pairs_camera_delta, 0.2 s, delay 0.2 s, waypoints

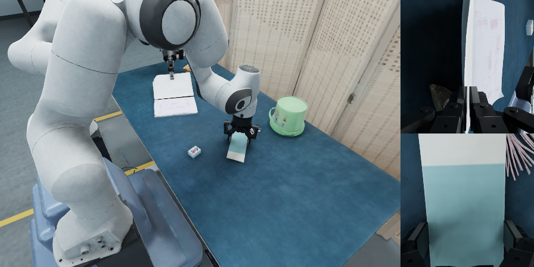R 164 29 965, 1 73 68, 96 17 -21, 65. L -156 -316 1253, 13 95 -28, 7 -29 -95, 3. Camera 692, -1 -73 -68

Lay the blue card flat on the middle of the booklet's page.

R: position x=+0 y=-32 z=-27 rotation rx=-0.2 ry=-0.1 rz=+0.2 grip=-19 | L: position x=+0 y=+1 z=+0 grip=-3
